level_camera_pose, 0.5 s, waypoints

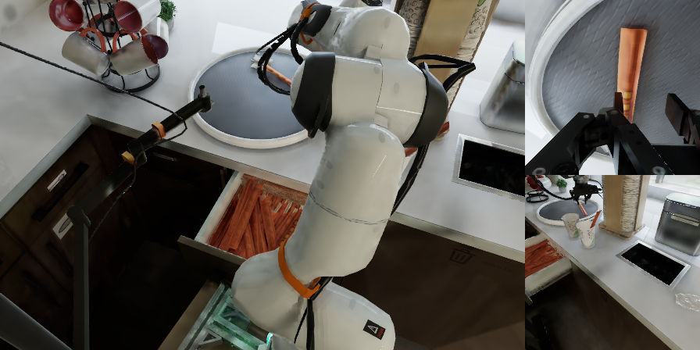R 120 758 976, -31 89 34, -73 0 -68, 46. Camera 855, -1 78 63, 100 1 0
R530689494469589534427500432046

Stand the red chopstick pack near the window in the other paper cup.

R525707501467588533428499430046
